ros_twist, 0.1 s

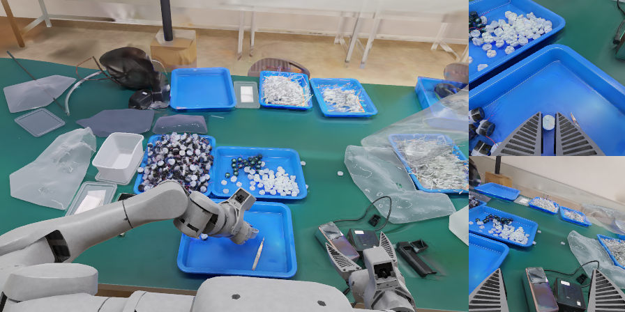R 362 -256 182, 93 0 -38, 12 -95 29, 119. L 488 -15 31, 47 -40 -78, -64 -77 0, 16. Camera -109 33 852, 75 2 -66, 6 -100 4

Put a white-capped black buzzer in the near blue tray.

right_twist: {linear: {x: 0.000, y: 0.000, z: 0.000}, angular: {x: 0.00, y: 0.00, z: 0.00}}
right_gripper: {position: 0.119}
left_twist: {linear: {x: 0.000, y: 0.000, z: 0.000}, angular: {x: 0.00, y: 0.00, z: 0.00}}
left_gripper: {position: 0.009}
